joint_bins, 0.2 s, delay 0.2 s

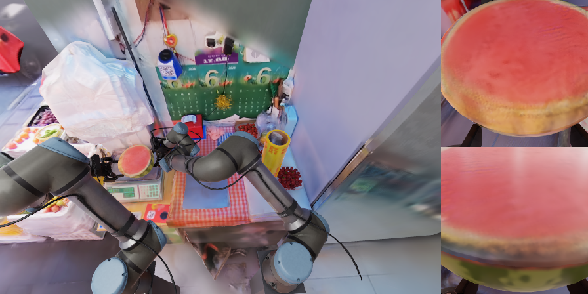R joints -47 -151 -66 -26 127 -61, 621 313 178, -13 71 -69, 93 32 16, 88. L joints -39 -123 -107 -68 42 138, 565 467 198, 36 -73 -58, -93 -33 -17, 88. Camera -104 -66 1166, 62 -3 -78, -8 -100 -2

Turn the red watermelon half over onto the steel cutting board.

130 143 98 154 120 148 255 121 129 131 116 135 139 254
